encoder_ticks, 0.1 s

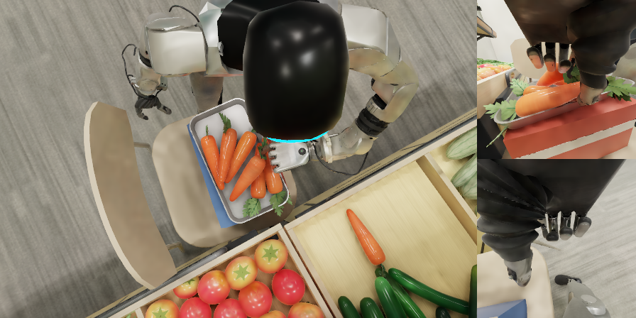R joints 0 -12 -15 48 -4 -3 -5, -47 -275 146, 30 55 -78, -1 82 57, 72, tips -17 -65 142, -16 -158 135, 5 -90 98, 16 -93 90, 31 -98 80. L joints -42 45 -51 20 94 -29 47, 124 32 254, -4 -32 -94, 12 -94 32, 45, tips -18 78 139, -18 137 134, -3 95 93, 11 100 86, 25 101 78. Camera 230 -67 1159, -11 1 -99, 10 100 0
2043,1910,1882,2600,2006,2012,1994,72,-17,-65,142,-16,-158,135,5,-90,98,16,-93,90,31,-98,80,1565,2563,1466,2278,3121,1721,2582,45,-18,78,139,-18,137,134,-3,95,93,11,100,86,25,101,78

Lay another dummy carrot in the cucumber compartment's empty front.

2043,1910,1882,2600,2006,2012,1994,72,-17,-65,142,-16,-158,135,5,-90,98,16,-93,90,31,-98,80,1552,2534,1447,2328,3136,1733,2604,48,-18,79,138,-17,136,134,-3,95,93,11,100,86,25,101,78
